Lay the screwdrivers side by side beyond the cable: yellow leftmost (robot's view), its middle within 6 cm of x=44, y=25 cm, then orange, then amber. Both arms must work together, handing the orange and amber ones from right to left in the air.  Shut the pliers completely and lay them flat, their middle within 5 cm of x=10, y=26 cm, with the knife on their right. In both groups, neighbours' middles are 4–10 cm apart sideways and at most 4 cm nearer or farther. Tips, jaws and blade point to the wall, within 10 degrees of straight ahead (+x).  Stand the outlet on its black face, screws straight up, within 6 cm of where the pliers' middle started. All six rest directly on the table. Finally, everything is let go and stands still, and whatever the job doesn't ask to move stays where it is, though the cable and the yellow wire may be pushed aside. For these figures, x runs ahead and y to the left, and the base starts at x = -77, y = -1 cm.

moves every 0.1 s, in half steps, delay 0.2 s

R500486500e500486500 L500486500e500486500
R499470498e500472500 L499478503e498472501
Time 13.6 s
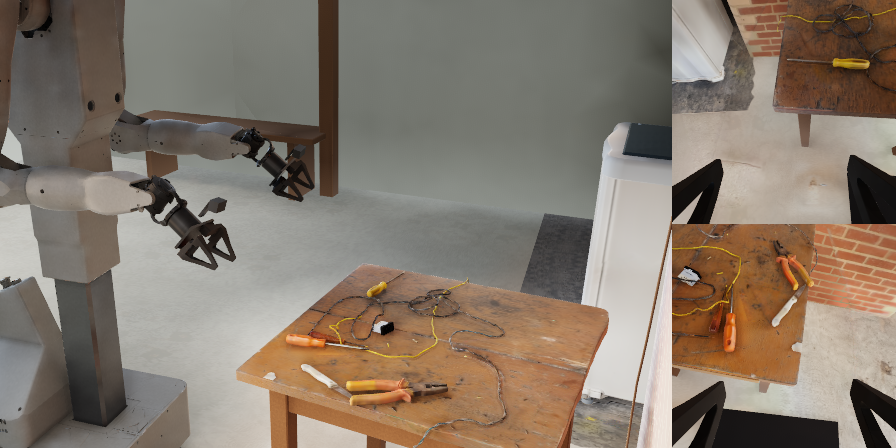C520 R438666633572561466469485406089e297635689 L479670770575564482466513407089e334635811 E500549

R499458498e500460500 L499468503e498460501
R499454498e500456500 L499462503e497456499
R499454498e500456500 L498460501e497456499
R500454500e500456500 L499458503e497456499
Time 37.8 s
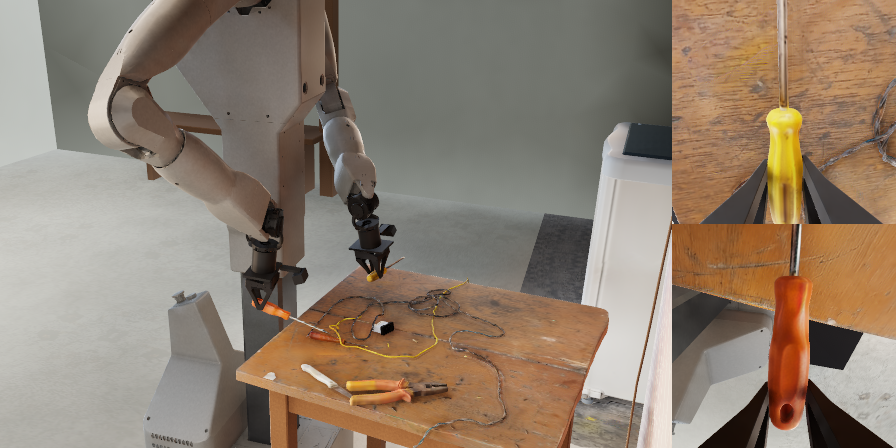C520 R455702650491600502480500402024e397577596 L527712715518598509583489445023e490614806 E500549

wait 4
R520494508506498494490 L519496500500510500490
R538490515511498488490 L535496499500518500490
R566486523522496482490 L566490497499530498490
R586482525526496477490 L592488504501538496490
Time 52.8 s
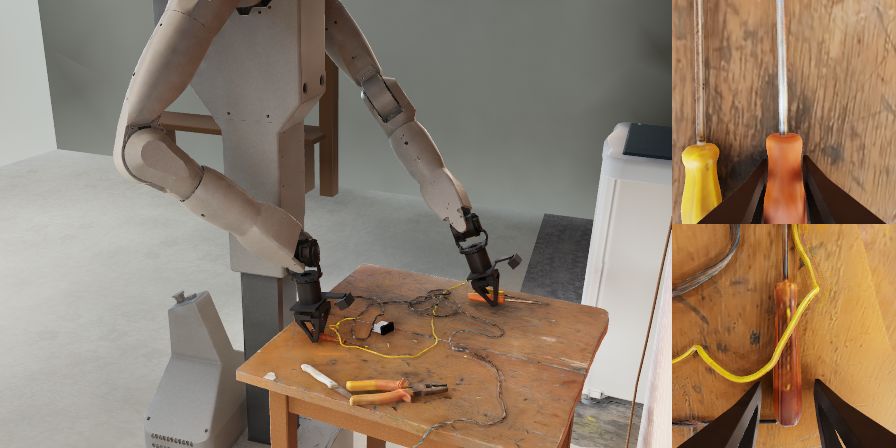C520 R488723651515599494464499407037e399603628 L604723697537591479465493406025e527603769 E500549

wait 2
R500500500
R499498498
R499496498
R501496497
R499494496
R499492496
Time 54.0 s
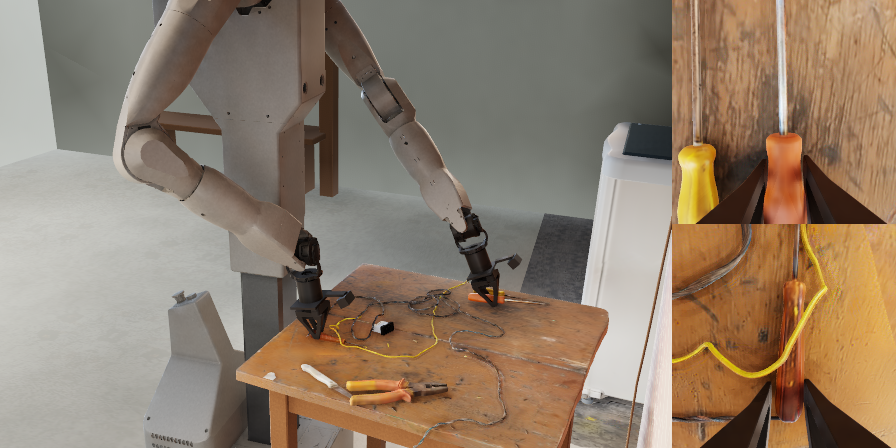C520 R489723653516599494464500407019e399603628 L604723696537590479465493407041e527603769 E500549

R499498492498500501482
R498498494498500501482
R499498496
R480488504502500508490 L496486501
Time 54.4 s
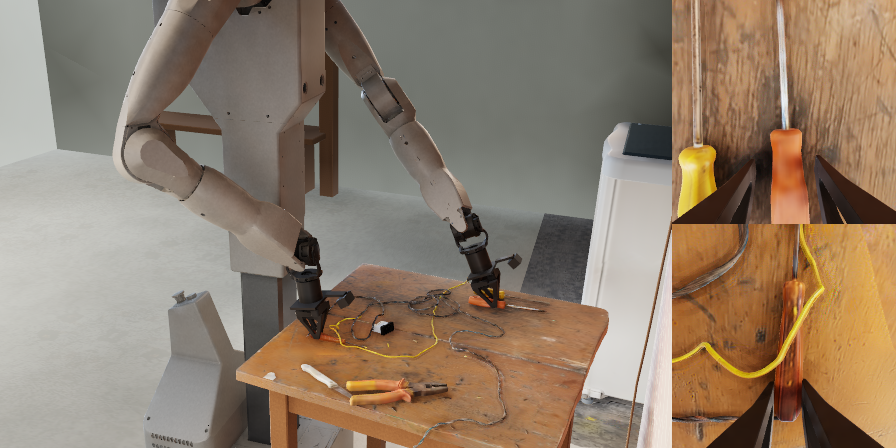C520 R489723652516599494464500407019e398603627 L604722696537590479465493407042e527603769 E500549

R462480512505500515490 L492472502
R447474519506500519490 L487458500
R441472519506500519490 L487452513
R444470521507498521490 L488460521
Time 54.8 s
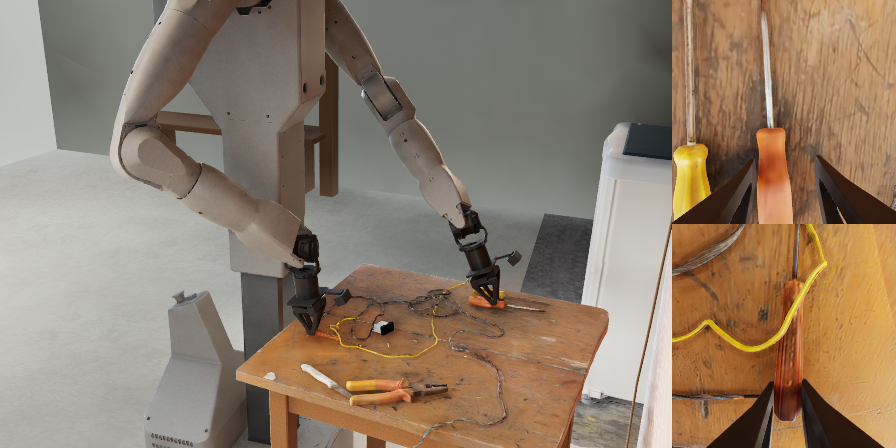C520 R483720655508600497464500407019e396601627 L603717693538590478464492407042e528603773 E500549

R447470517507498523490 L489466516
R456468514507500523490 L492482509
R460468513507500521490 L493494504
R462470512506500519490 L495500504
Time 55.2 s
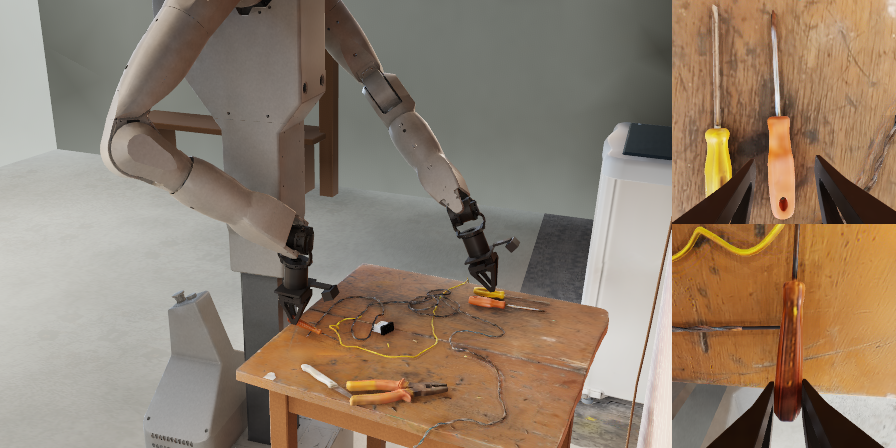C520 R472713659490599504464500407019e392599626 L602710696538590479465493407042e529603782 E500549

R466472513506498517490 L497500503
R474476511504498513490e514482460 L497500503
R485478505501500504490e517476444 L497500503
R499476484
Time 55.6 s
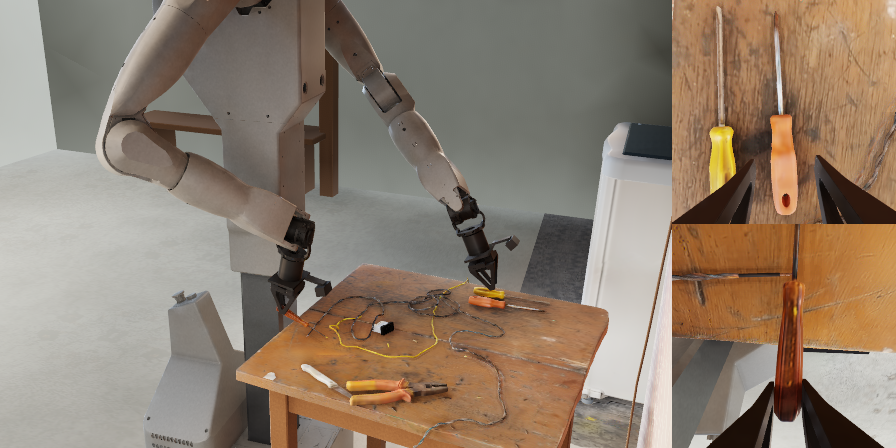C520 R464709664479597510464502407019e391597623 L602710696538590479465493407042e529602783 E500549

R511476475494500494490
R500482494496500495490e510480465
R496484501e513480462
R492482501497498499490
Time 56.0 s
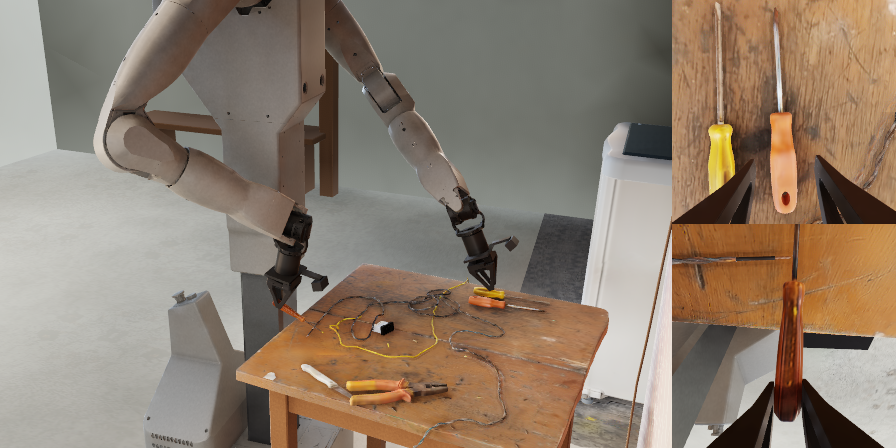C520 R465705661482598507463500407019e393594617 L602710697538590479465493407042e529603783 E500549

R509480489496500495490
R506486494
R499494498e511492482
Re511494484
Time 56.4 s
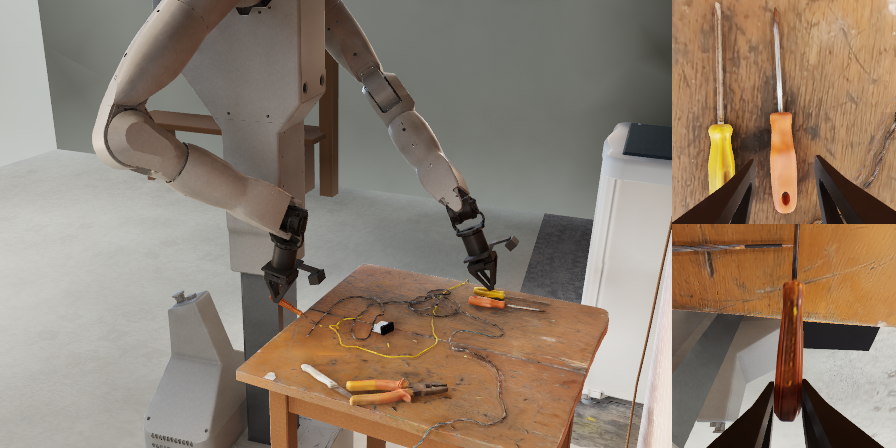C520 R464702662483598507464501407019e393591613 L602710697538590479465493407042e528603783 E500549

R502496493
R510496492
R507498496
hold
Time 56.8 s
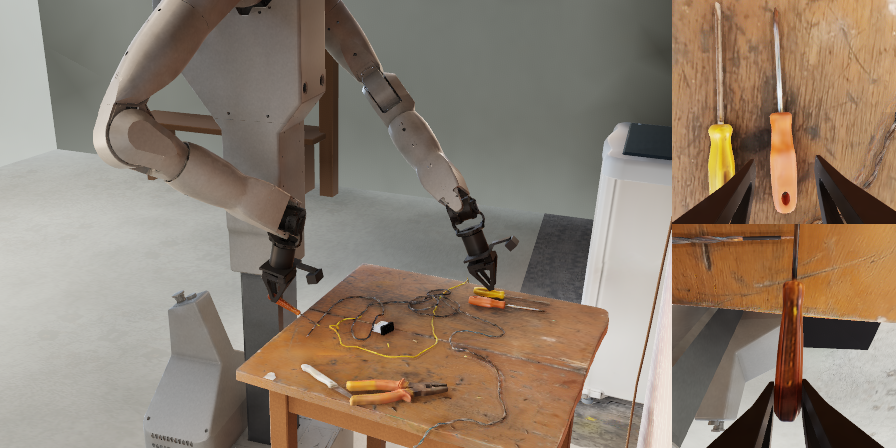C520 R463703662483598507464500407019e394590612 L602710697538590479465493407042e529603783 E500549

hold
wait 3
R519494506506498494490 L491492499492502501500
R539490510512496486490 L483486499483504499500
R568484516522494476490 L469478502470506499500
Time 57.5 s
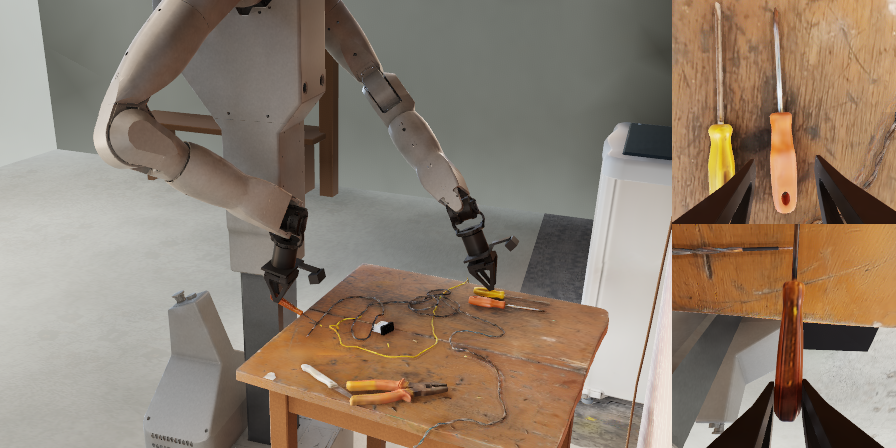C520 R466702662486599509464503407019e395590611 L600709694537589475463489408042e528603787 E500549

R585480516526492470490 L465476516466504499500
R600478518529492467490e535492472 L457474523462506500500
R609478517530492465490e541496476 L451470518458508499500
R616480512532492462490 L450470514456508500500
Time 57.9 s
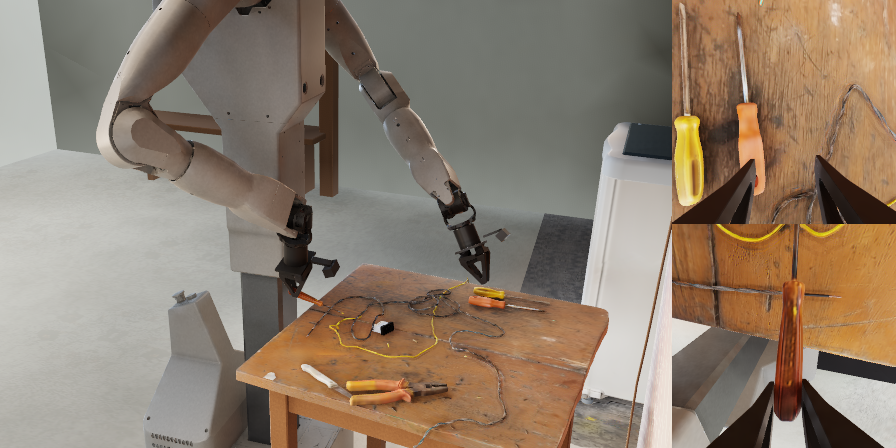C520 R483699668506595529473530408019e399590608 L593703694535579450459465416042e524603799 E500549

R613484516532492464490 L452472514454508500500
R613488517532492464490 L453476509456508500500e454508545
R615490523532492462490 L452480507456506500500e451512531
R618490531534492463490 L447488505456508500500
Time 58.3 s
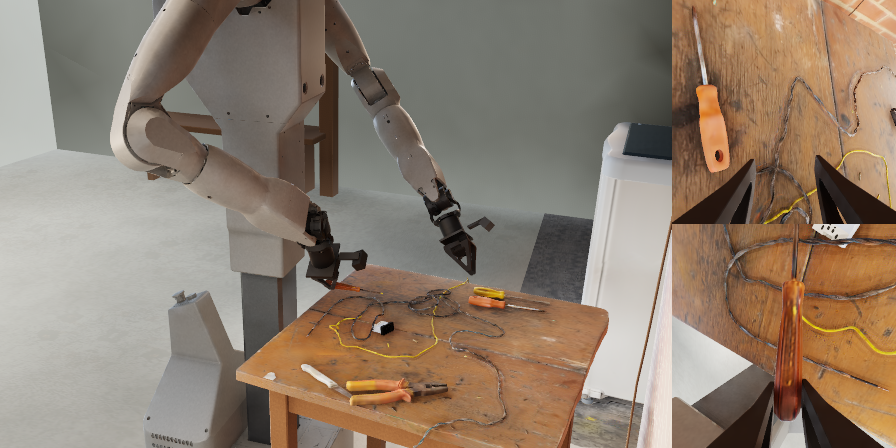C520 R502696670525584549488553416019e407592606 L585697694532560426455441433042e518603809 E500549

R618490531534492463490 L446492501456508500500
R621488528534494462490 L454492500456506500500
R621488528534494462490e574550553 L456488495454508500500
R617490529534492463490e585552565 L455488492456508500500
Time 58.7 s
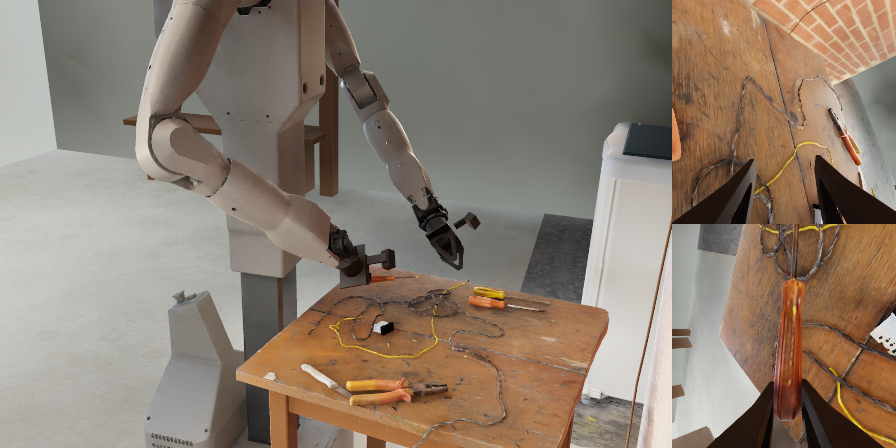C520 R524695676541559569510573432019e419599611 L576692694526531409450423460042e511606811 E500549

R614490538535492465490 L457488491456506500500
R610488533531494467490 L459488490460506500500
R602486529527494468490 L463492489466506501500
R577490523522494476490 L474494492475504500500e475518451
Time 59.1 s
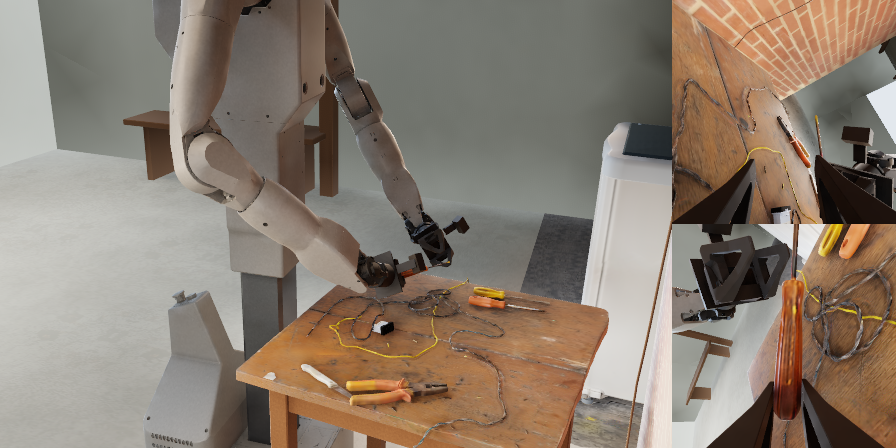C520 R547693681548527584535581454019e438608624 L566688693519497402449414493042e506611803 E500549

R559494520516496484490 L482494491481502500500e480514458
R532492515508498493490 L485498494490502501500
R511496509 L490502495
hold
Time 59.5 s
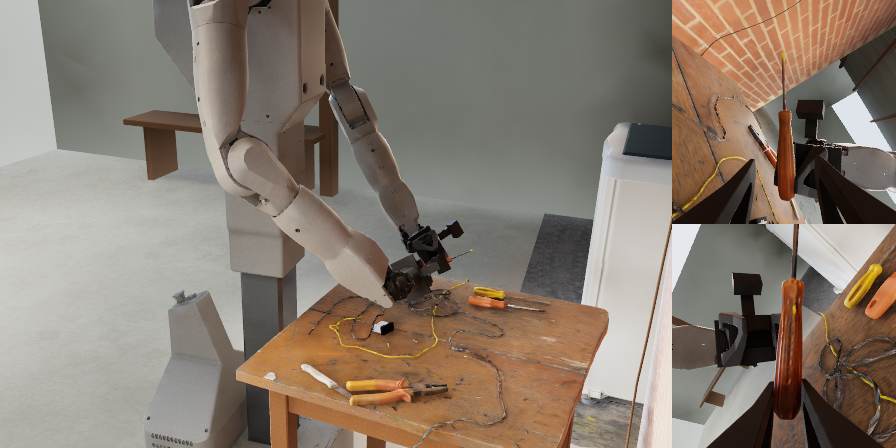C520 R558691684548514587545581462019e450611631 L564687692518485403449414504042e503613797 E500549

R493502498
R494502500
R496502499
hold
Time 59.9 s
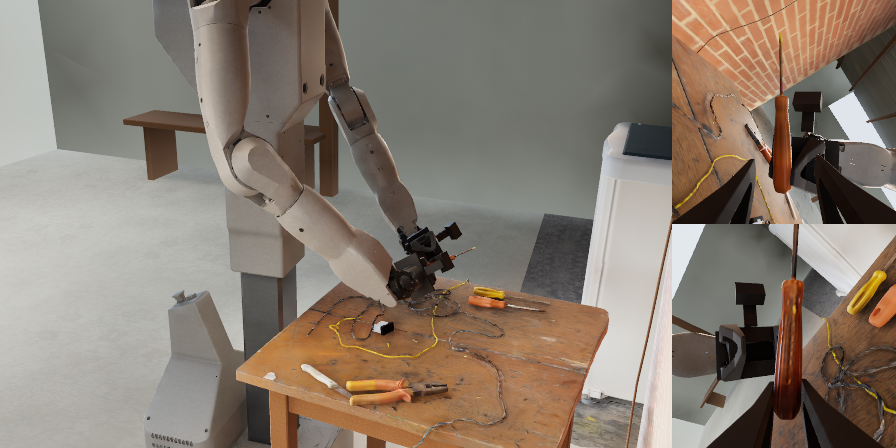C520 R558691685548514587545581463019e451611632 L564687692518485403449414504042e502614796 E500549

hold
hold
L506498481
L513498462
L515490444
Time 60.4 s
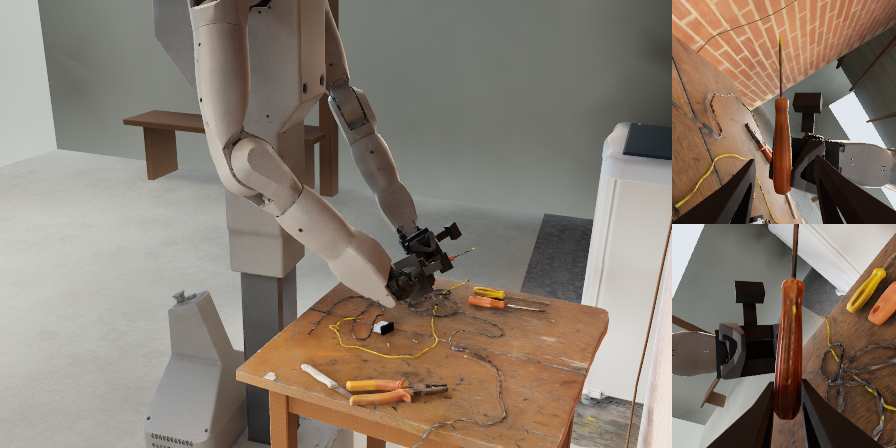C520 R558691685548514587545581463019e451611632 L564689692519486403449414503042e503614793 E500549

L517484436
L513484445
L510488459
L503494478500500500460
